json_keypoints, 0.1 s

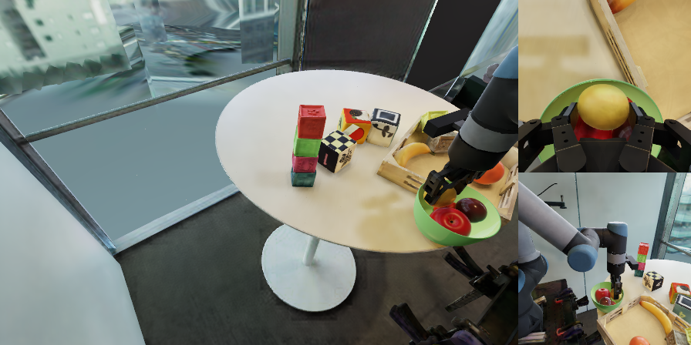R 393 -57 88, -3 -10 -99, -25 -96 10, 57. Camera 334 467 507, 57 -39 -72, -57 -82 0
{"arm": {"points": [396.3, -45.7, 207.0, 402.5, -20.4, 83.8, 383.0, -94.1, 91.5]}}

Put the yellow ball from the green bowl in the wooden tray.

{"arm": {"points": [402.3, -48.9, 261.5, 404.3, -42.1, 140.3, 393.7, -76.9, 143.7]}}
